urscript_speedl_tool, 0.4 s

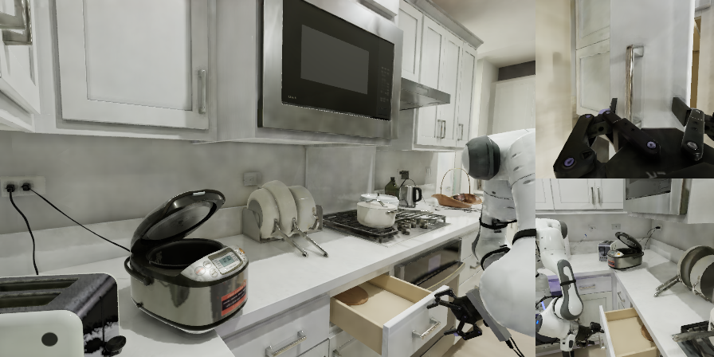R 583 553 846, -65 63 42, -40 -76 52, 79. Camera 431, 0 8 100, 100 -1 0

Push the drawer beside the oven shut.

speedl(in_tool([-0.030, 0.086, 0.097, 0.00, 0.00, 0.00]), a=5)
rq_move(25)
